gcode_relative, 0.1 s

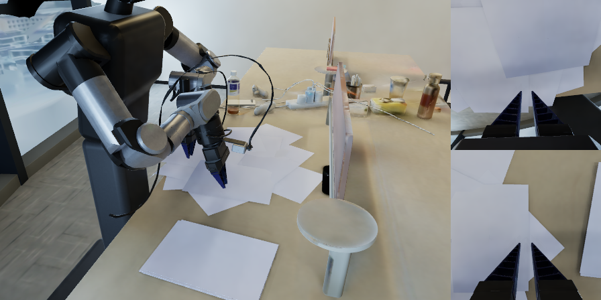R 321 -9 54, 34 1 -94, 3 -100 0, 24. L 146 141 56, 0 1 -100, -12 -99 -1, 23. Camera 581 -944 694, -23 85 -47, 96 26 0

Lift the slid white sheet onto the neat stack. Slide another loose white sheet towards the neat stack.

T1 G91 G1 X-0.4 Y0.3 Z-0.1 A0.0 B0.0 C0.0 S23.8
T2 G91 G1 X0.0 Y0.0 Z0.0 A0.0 B0.0 C0.0 S23.7
